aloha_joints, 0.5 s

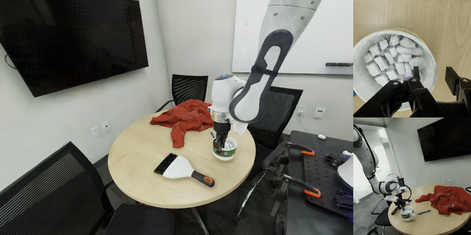R joints 4 22 0 -142 -3 164 7, 464 42 91, 0 -1 -100, 1 100 -1, 40. Camera 295 570 570, 54 -69 -47, -82 -56 -11
[0.073, 0.386, 0.006, -2.483, -0.060, 2.869, 0.122, 0.46]

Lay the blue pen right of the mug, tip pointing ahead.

[0.050, 0.292, 0.013, -2.492, -0.036, 2.785, 0.122, 0.45]
